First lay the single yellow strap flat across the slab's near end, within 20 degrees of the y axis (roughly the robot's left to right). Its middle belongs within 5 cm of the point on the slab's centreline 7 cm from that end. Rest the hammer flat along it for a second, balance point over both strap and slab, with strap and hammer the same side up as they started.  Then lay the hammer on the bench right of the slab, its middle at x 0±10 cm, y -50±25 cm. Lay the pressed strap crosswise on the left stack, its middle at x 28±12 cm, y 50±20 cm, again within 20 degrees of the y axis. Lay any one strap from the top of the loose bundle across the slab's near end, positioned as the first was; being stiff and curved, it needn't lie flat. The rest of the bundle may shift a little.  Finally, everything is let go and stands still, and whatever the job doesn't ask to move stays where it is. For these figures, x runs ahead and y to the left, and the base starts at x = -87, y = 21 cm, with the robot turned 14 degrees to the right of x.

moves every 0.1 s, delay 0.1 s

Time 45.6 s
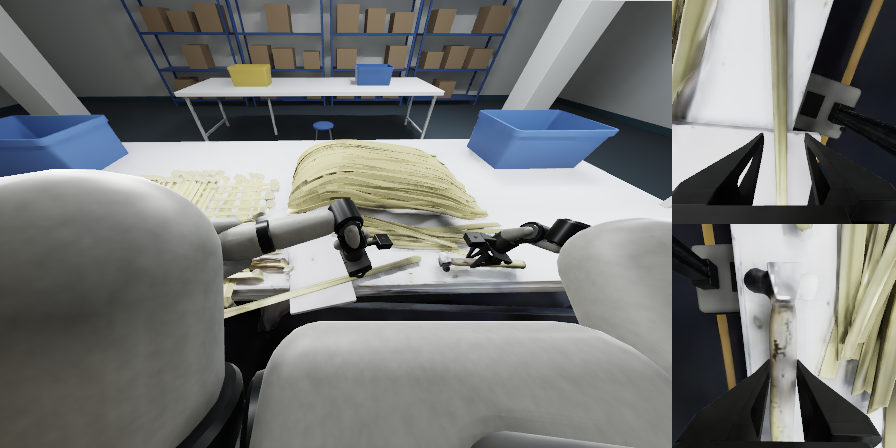C545 R615639343466594501504501600030e620546266 L517630331521598505528499404050e439561298

R500508500 L500496505
R501503501 L499498501
R502501501 Le501491504
R502501500500500500525 Le502491504
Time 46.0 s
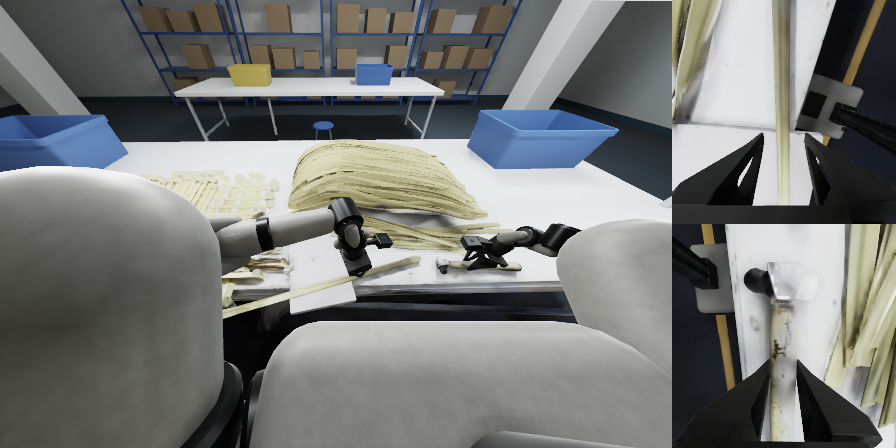C545 R614642343465594501504501600030e620549266 L517629332521598506528500404050e439559298

R502501499500500500525 L500499502
R501500499500500500522
R501502498499500500505
R502502498
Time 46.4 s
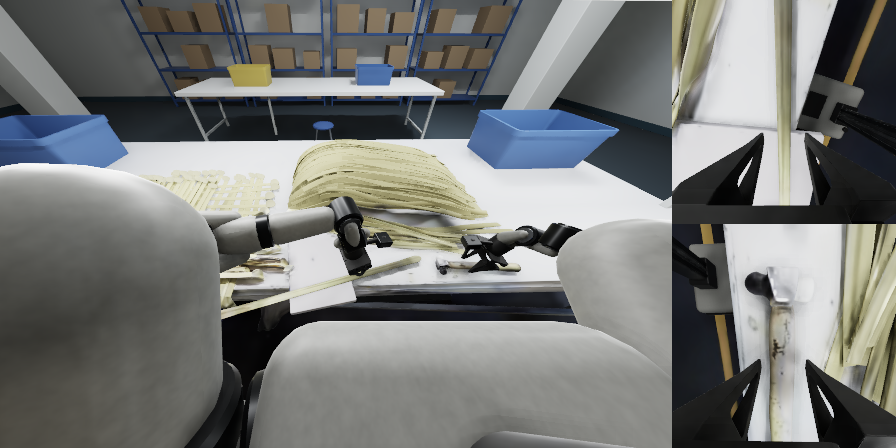C545 R614642344465594501504500600054e620549266 L517629333521598506528500404050e439558299

R501501498
hold
R500487499
R500474499
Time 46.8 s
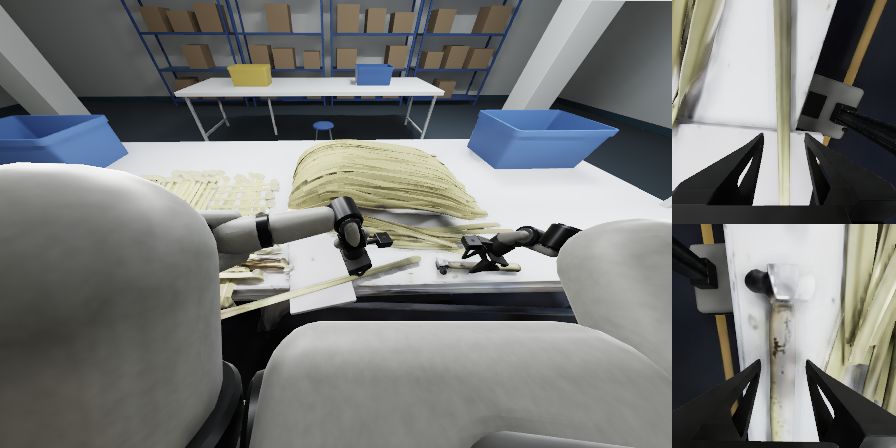C545 R615642343465594501504501600054e620548266 L517629333521598506528500404050e439557299

R491460507500501499500
R483455514500503498500 Le502490504
R463469523500504498500 Le502488504
R453487527500505498500 L499498502
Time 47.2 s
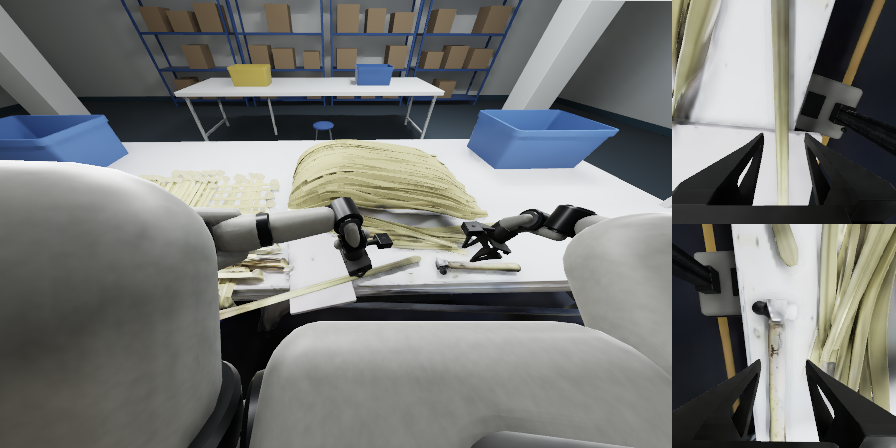C545 R609628348467594502506500600054e620541266 L517629332521598506528500404050e439556300

R441497529500504500500 L500498502
R438498529499504500500
R440494532500505500500
R439491534501505500500 Le502490503
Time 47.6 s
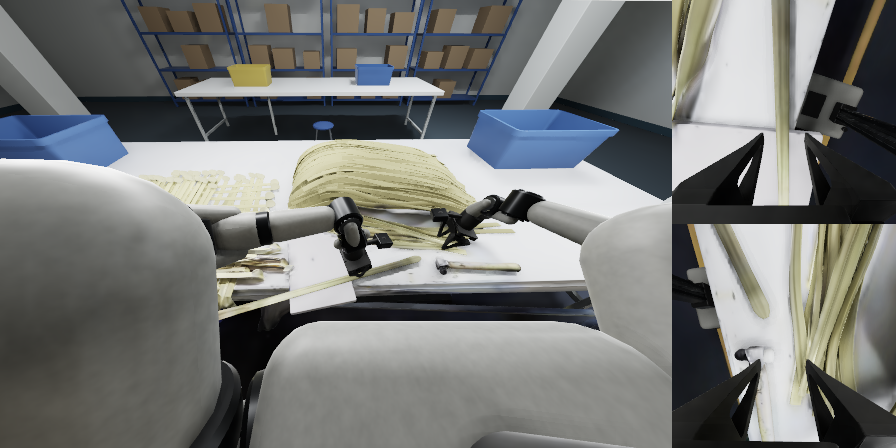C545 R586626361470595504515501599054e615549275 L517629333520598506528500404050e440555300

R440493532500505500500 Le502489504
R439493532500504500500
R442493533500505499500
R442493533500506500500
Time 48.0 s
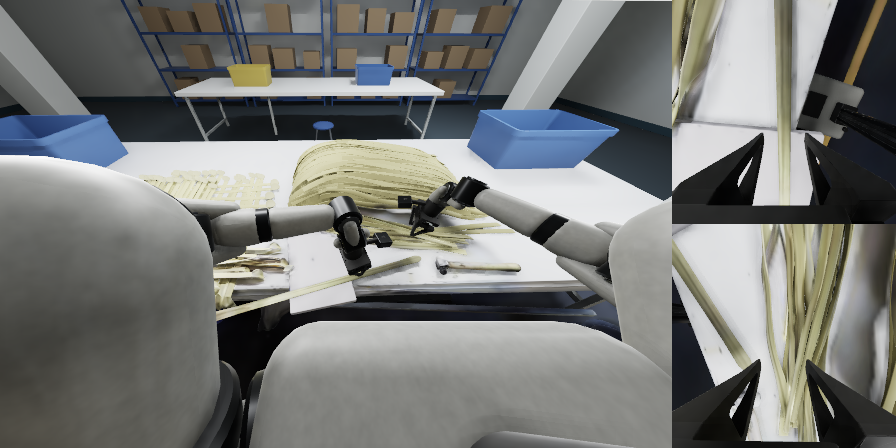C545 R566625372472596505521501598054e606556286 L517629333520598506528500404050e440553300

R440492532500505500500
R441493531500505499500
R441493530500505500500
R443493528500505500500
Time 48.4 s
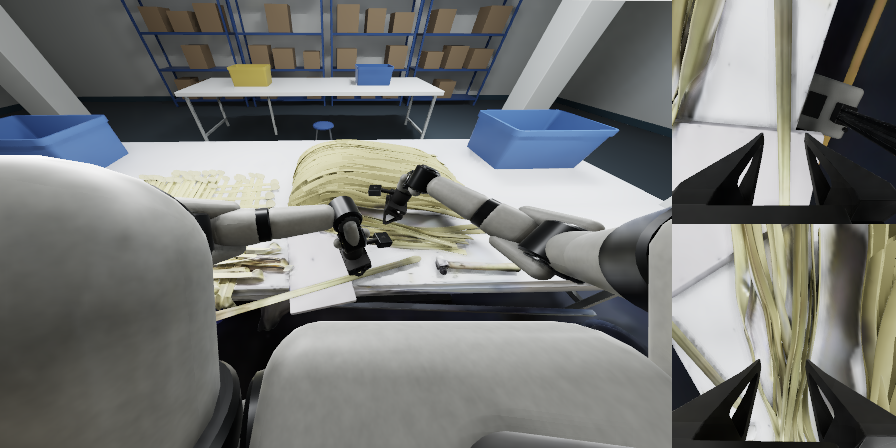C545 R544624385474596508529500596054e588560300 L517629333520598506529500404050e440552301

R456494521500503500500 Le502493502
R467494515500502500500 Le502492503
R484496507 L499498501
R496498502
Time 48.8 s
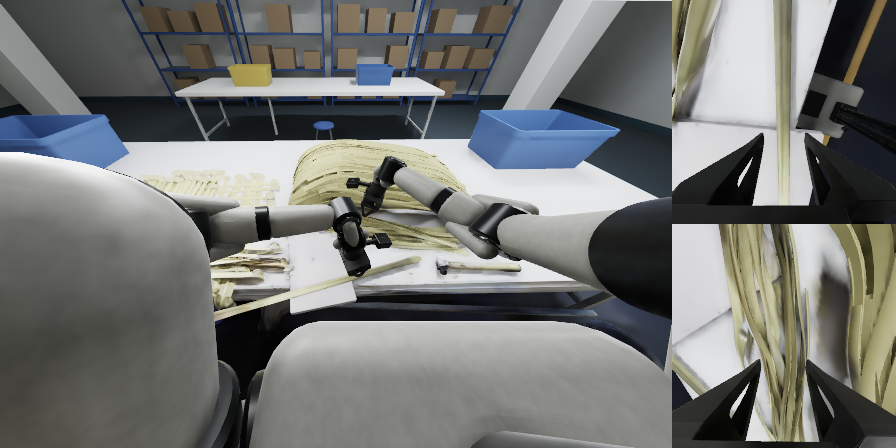C545 R528622393475596508532501595054e572559309 L516629333520598506528500404050e440551301

R502499501
R503499500
R503500500
R502499501
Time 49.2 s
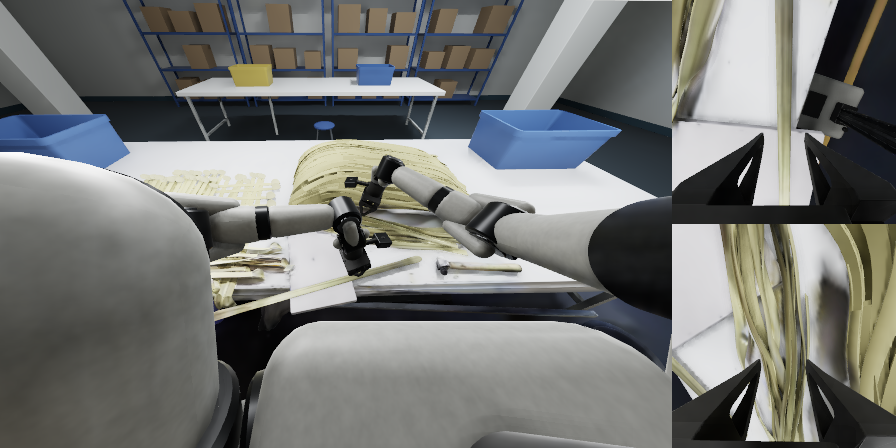C545 R527622393475596508532501595054e571559309 L516629333520598506529500404050e440551301

hold
R502499500
hold
hold
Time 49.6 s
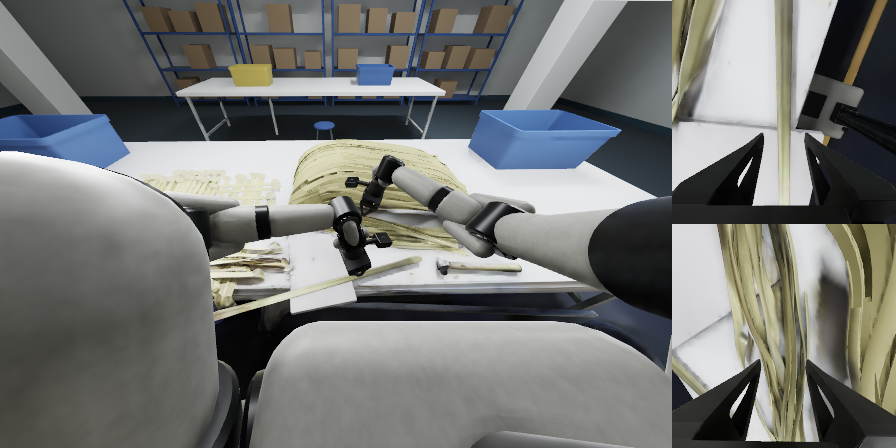C545 R528622393475597508533501594054e571559309 L517629333521598506528500404050e440551301

hold
L502511501500500502500
L504523502499500504500
L507526500499500503500
L507525497
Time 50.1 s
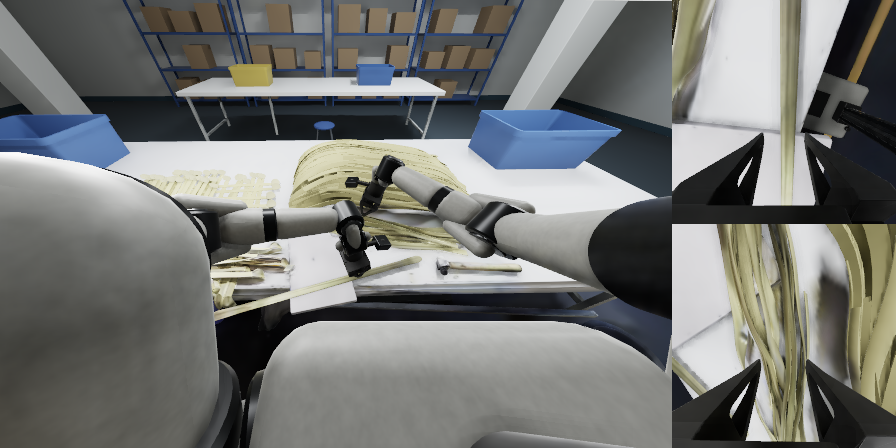C545 R528622393475597508533501594054e571559309 L517634334517598506529501404050e443553302

L504523498
L502522497
L503512496
L503504496
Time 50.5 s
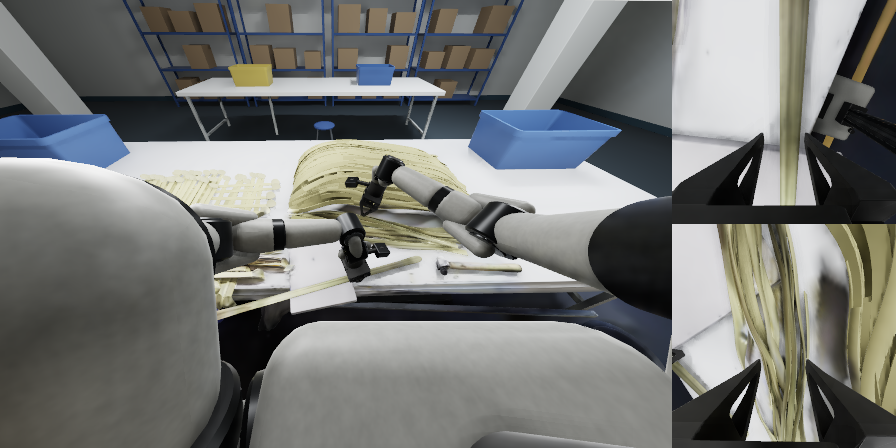C545 R528622393475597508533501594054e571559309 L517643335516598507530502405050e446557302

L503500498499501500460
L503500498499501500460
L502500498499501500466
L501500498499501500473
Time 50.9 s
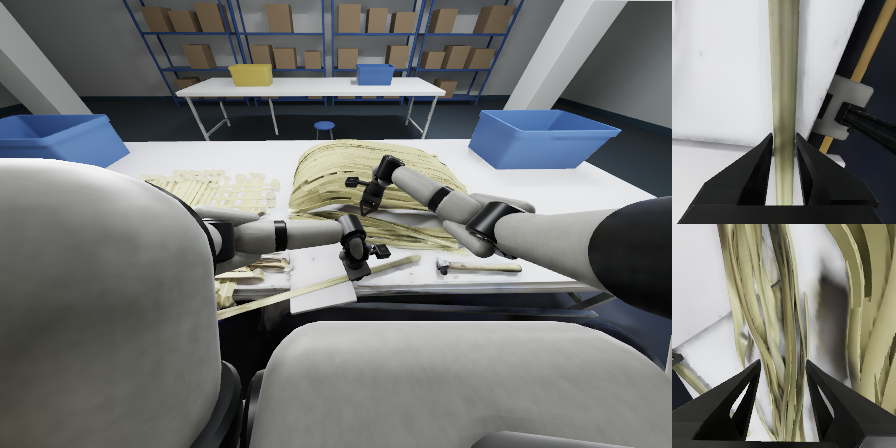C545 R528622393475597508533501594054e571559309 L518643334516598506529501404028e446558302

L501500498499500500473
L500500499500500500473
L501486499
L501473499
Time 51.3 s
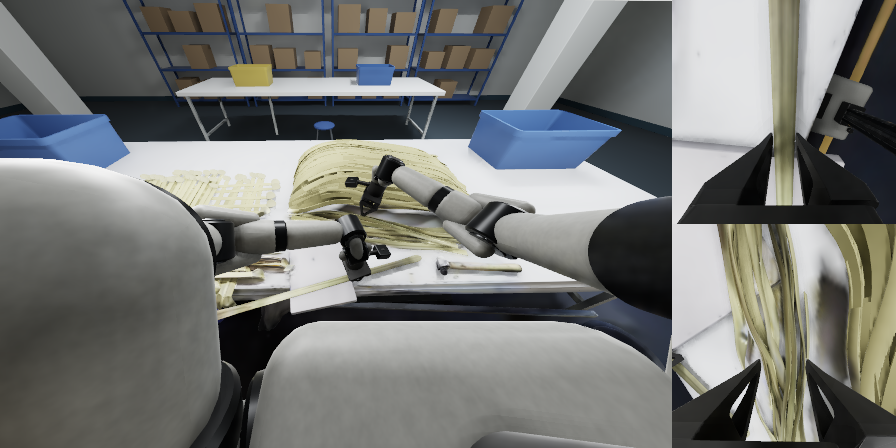C545 R528622393475597508533501594054e571559309 L518643333516599506529501404028e446557302

L500466501
L496467507
L494481504
L496493502
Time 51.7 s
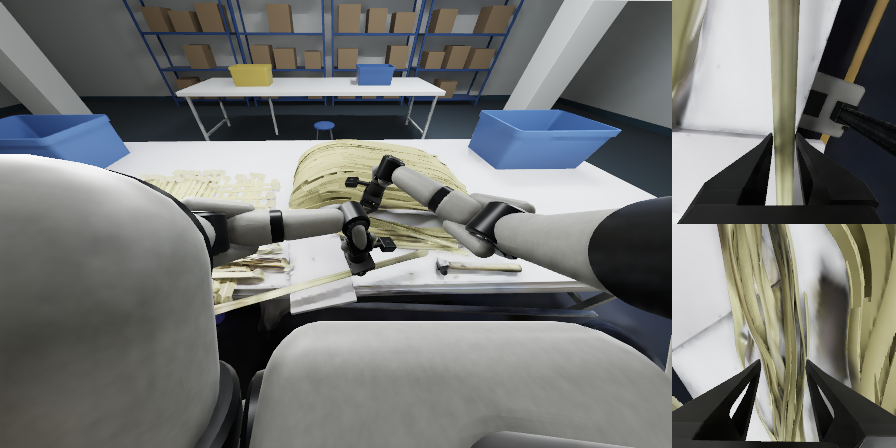C545 R528622393475597508533501594054e571559309 L520632333517598505528500404028e445554303

L496498502
L497498501
L497498501
L497498501
L498498501
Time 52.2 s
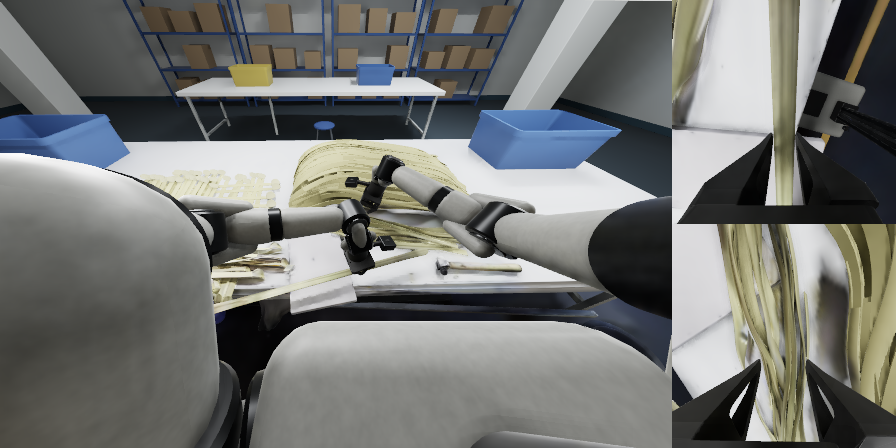C545 R528622393475597508533501594054e571559309 L519632333517598505528500404028e444553303

L499498501
L500498501
L500498501
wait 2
L495487499
L491475497
L477462500
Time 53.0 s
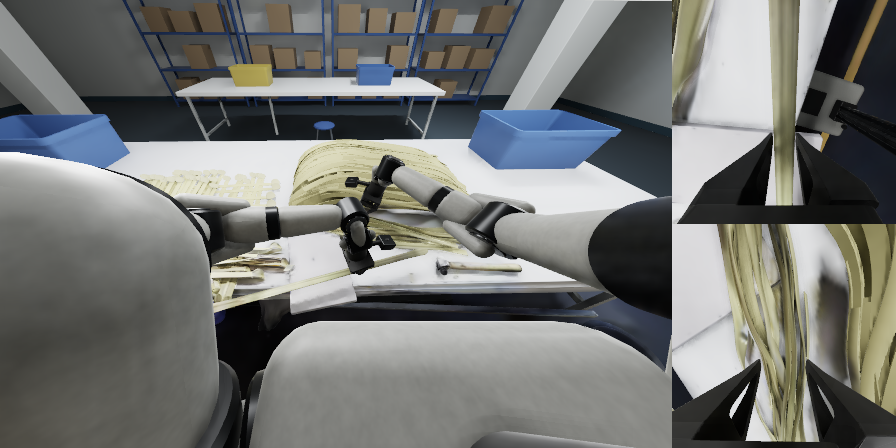C545 R528622393475597508533501594054e571559309 L518628332517598505528500404028e442551302

L467456500
L450467506e467447478
L441482511e468448470
L434493516
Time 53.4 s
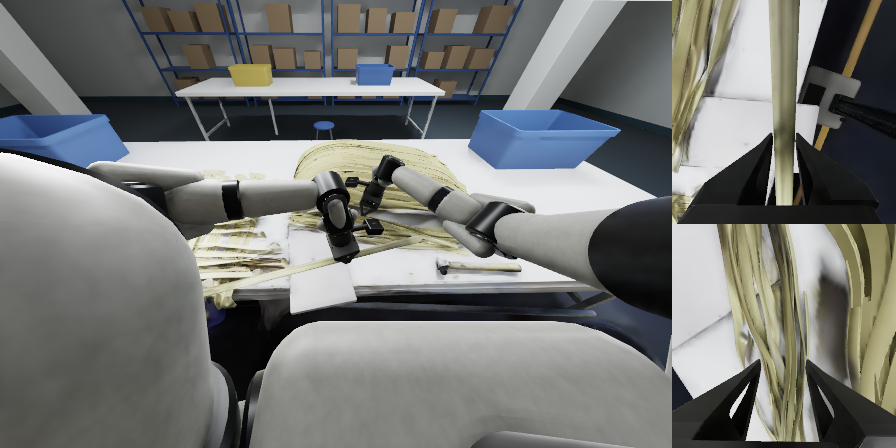C545 R528622393475597508533501594054e571559309 L500614334517598505528501404028e430534294

L435497516
L438498514
L436499515
L435500515
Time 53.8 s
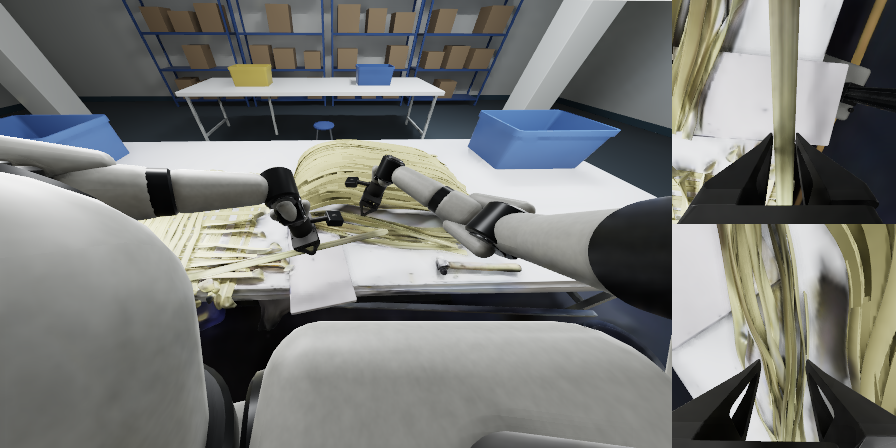C545 R528622393475597508533501594054e571559309 L475613341517598506528501404028e422522282

L436500514499501500490
L437500512
L436500512
L437503511
